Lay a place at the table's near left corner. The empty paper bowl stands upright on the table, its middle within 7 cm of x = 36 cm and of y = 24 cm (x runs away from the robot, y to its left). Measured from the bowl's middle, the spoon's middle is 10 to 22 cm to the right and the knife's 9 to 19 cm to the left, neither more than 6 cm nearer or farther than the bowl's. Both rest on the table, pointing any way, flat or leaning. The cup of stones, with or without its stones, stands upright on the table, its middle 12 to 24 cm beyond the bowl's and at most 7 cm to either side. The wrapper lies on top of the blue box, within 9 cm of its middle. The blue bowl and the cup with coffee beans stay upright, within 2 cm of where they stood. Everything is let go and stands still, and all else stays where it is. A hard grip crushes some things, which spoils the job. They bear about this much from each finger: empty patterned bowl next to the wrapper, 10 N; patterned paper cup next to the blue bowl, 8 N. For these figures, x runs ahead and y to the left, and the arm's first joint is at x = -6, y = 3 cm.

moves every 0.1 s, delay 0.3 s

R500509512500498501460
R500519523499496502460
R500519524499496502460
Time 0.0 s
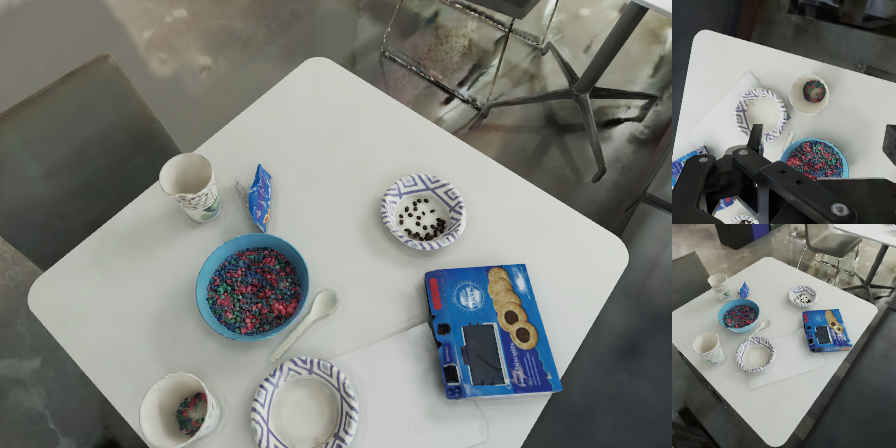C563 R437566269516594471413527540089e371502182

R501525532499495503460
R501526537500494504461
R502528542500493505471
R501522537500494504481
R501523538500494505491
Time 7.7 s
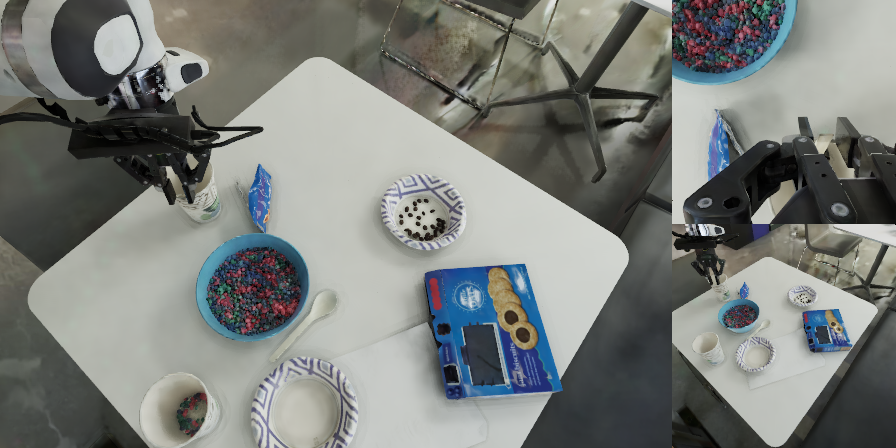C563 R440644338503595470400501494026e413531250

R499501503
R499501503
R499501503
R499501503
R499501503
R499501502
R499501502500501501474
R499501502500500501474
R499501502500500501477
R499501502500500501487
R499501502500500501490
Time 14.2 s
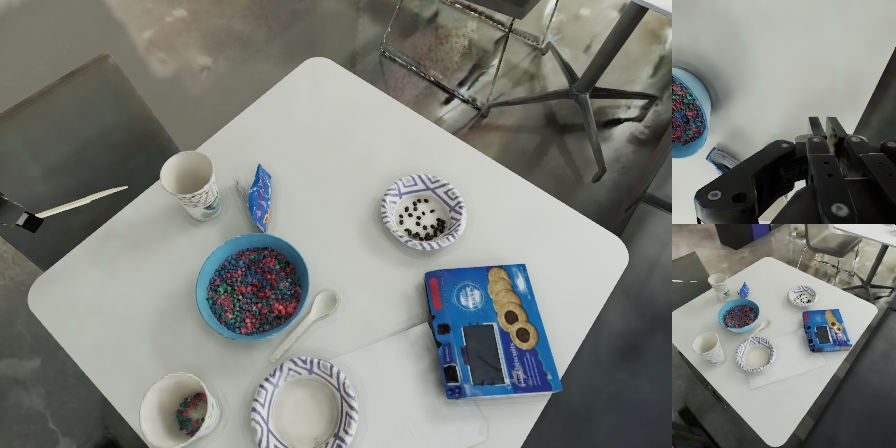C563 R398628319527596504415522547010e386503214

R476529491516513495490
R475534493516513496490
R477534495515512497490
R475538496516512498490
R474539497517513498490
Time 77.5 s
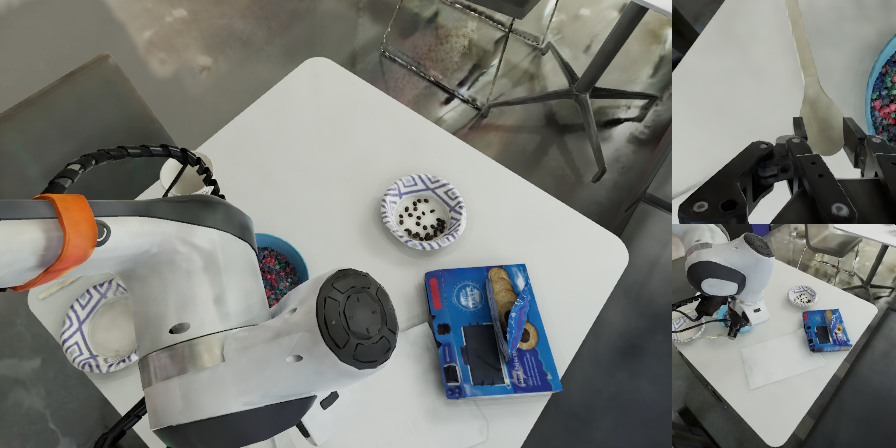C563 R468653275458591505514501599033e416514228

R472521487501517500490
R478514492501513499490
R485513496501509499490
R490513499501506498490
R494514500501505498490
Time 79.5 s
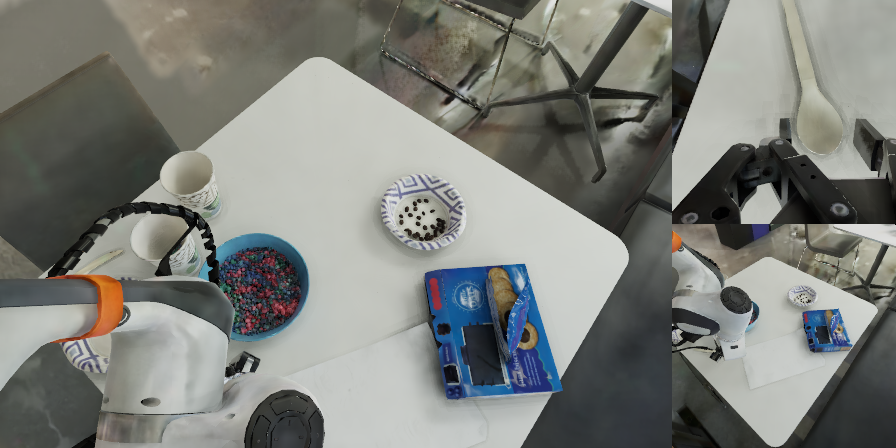C563 R455671269458589516538501592052e417517230

R498500498
R498500498
hold
hold
hold
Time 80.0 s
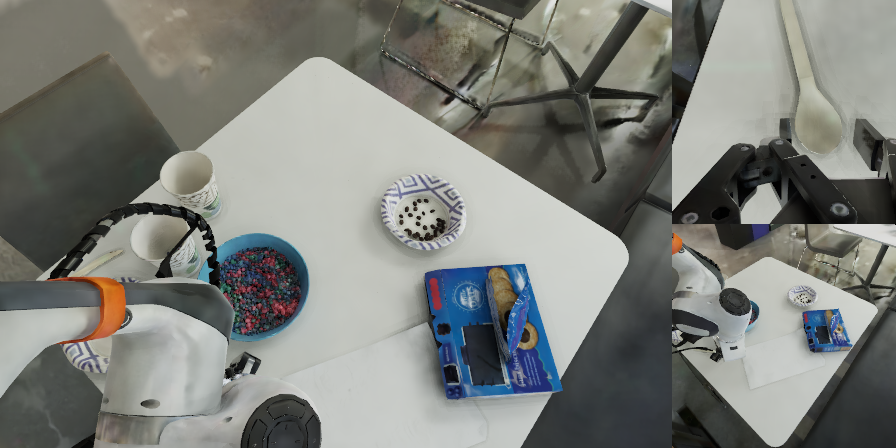C563 R455672269459590517539501592052e417517230

R500498501
R500498501
R500498501
R500498501
R500498501
R500498501
R500498501
R500498501
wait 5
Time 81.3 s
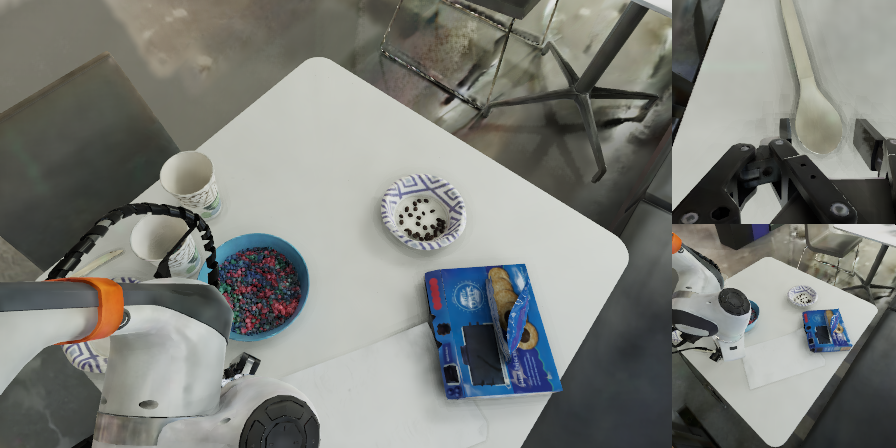C563 R455672269459590517539500592052e417516230

R499488499
R498476499
R500457498
R501441495
R504431492
R505427490
R504437489
R502448489
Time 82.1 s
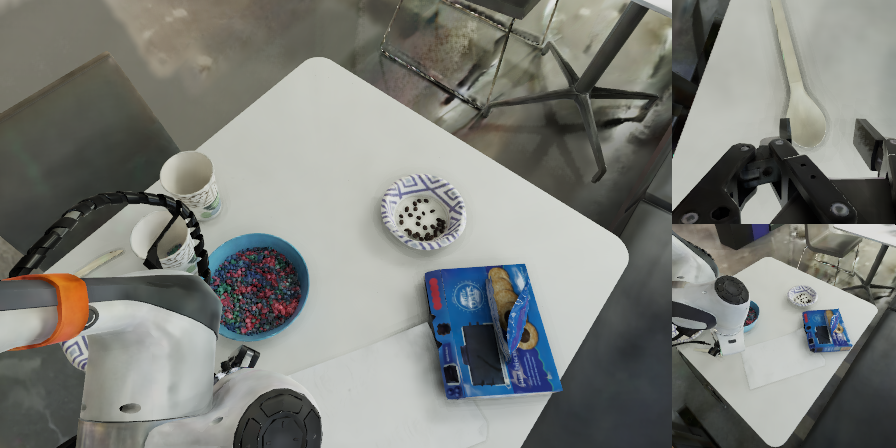C563 R457662270460590518539499592052e413512224

R499469490
R497485490497501501500
R497496491496501501500
R497501491496501501500
R499501491496500501500
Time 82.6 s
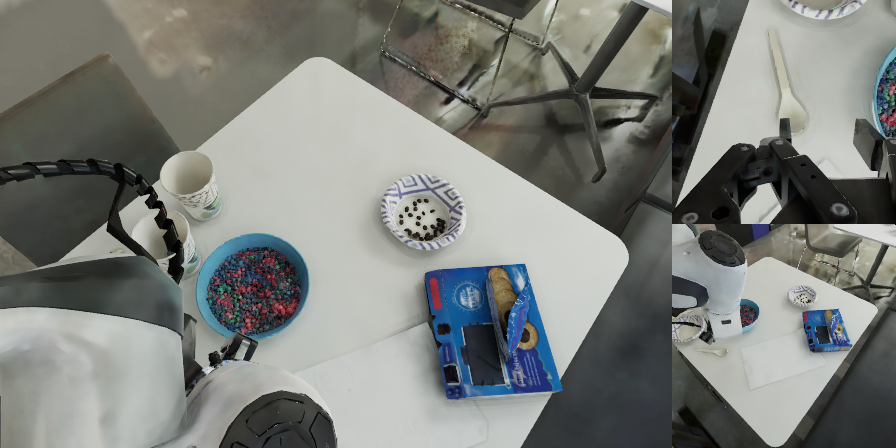C563 R459642269461590520539496592052e406505210

R500501492496500501500
R501500494497500501500
R500499497
hold
R500499502
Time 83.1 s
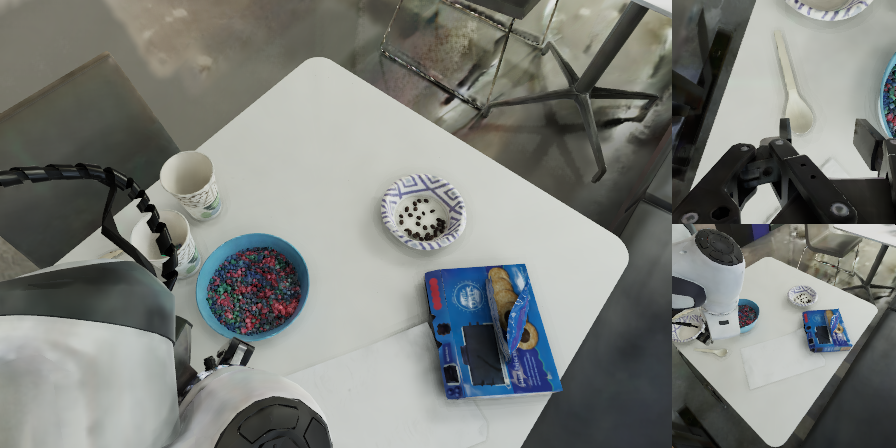C563 R459642267460590519540498592052e405504209

R501499502
R501499502
R502499501
hold
hold
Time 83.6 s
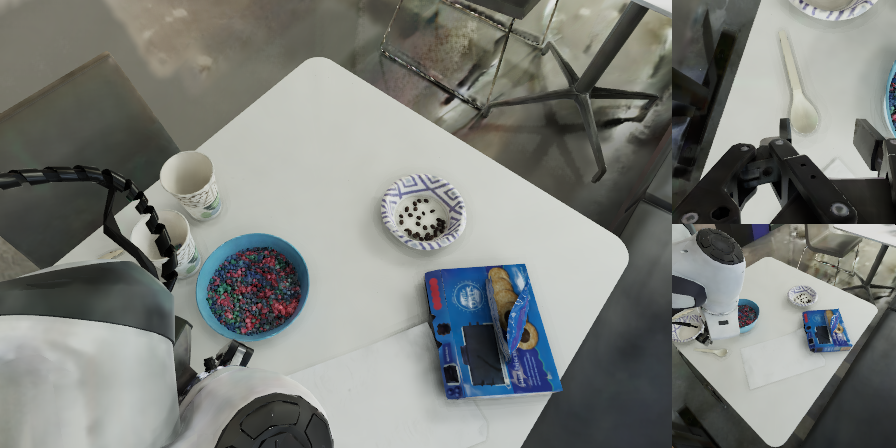C563 R458641267460590518540500592052e405504209

hold
hold
hold
hold
hold
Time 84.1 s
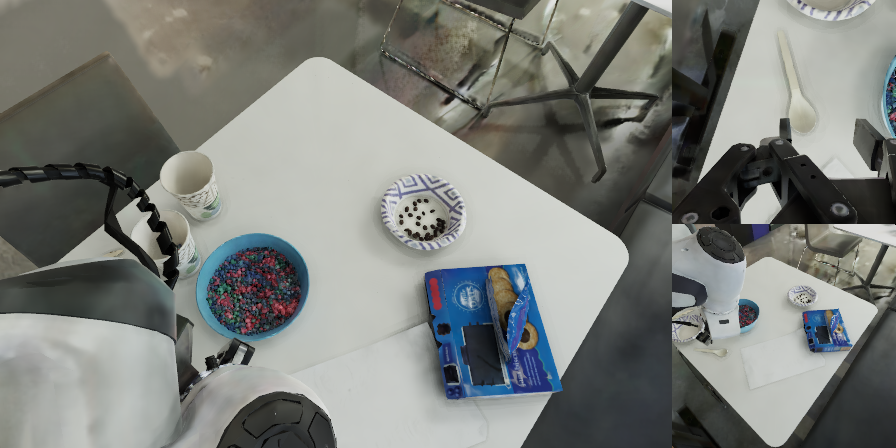C563 R459641267460590518540500592052e405504209

hold
hold
hold
hold
hold
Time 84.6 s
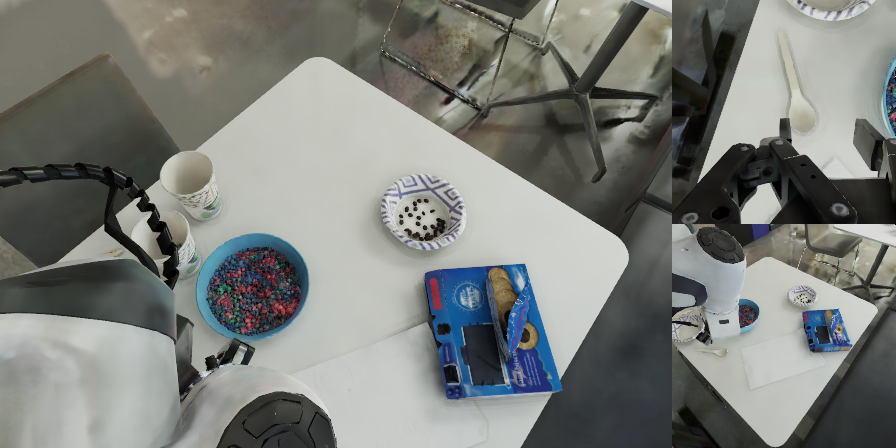C563 R459641267460590518540500592052e405504209

hold
hold
hold
hold
hold
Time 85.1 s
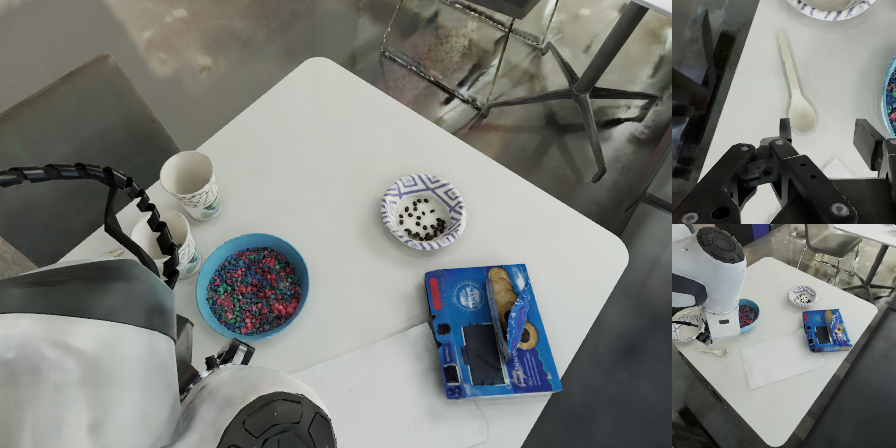C563 R459641267460590518540500592052e405504209

done
